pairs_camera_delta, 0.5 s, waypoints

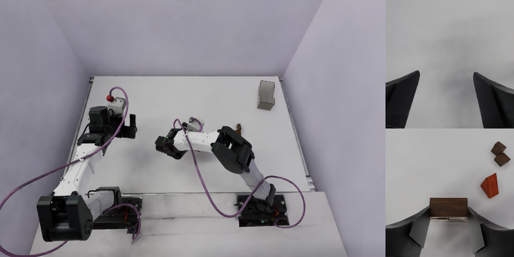R 20 34 983, 49 -47 73, 85 45 -28, 60. L -294 -7 913, 17 -34 93, 98 16 -12, 91. Camera 940, 3 -52 -86

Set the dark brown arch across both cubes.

R: position x=-4 y=+4 z=+5 rotation rx=-1.1 ry=-1.3 rz=+1.2 grip=-41 | L: position x=+0 y=+0 z=+0 rotation rx=+0.1 ry=+0.0 rz=+0.0
